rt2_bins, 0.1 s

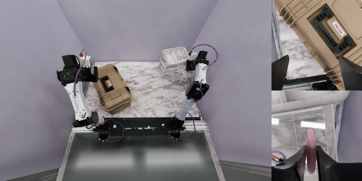R 499 -484 191, 66 1 -75, 12 -99 9, 17. L 269 339 371, 70 -12 -71, -17 -99 0, 86. Camera -173 42 953, 49 -2 -87, -2 -100 1

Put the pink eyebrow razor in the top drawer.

0 127 129 124 129 130 128 247 128 128 128 128 128 128 0
